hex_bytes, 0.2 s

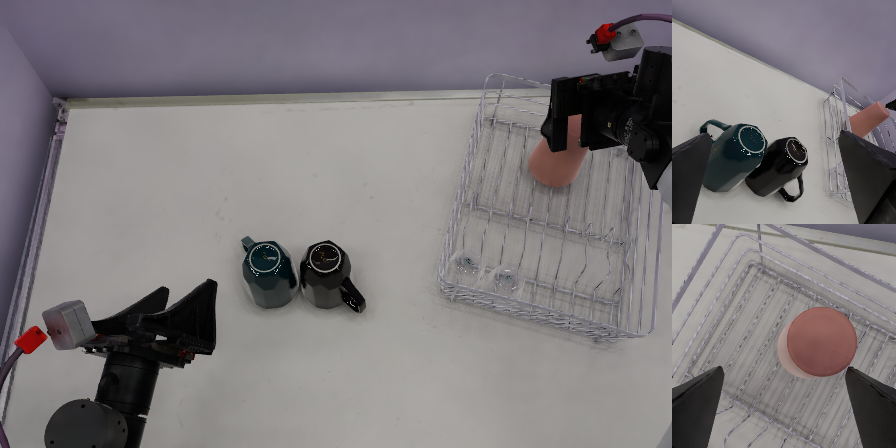R 349 727 527, -17 62 77, 98 1 21, 88. L -190 673 242, 13 -5 99, 77 -62 -13, 88. Camera 929, -1 90 44, 100 1 0

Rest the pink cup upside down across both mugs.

81984C81F7DC80681D002800800800800800800000
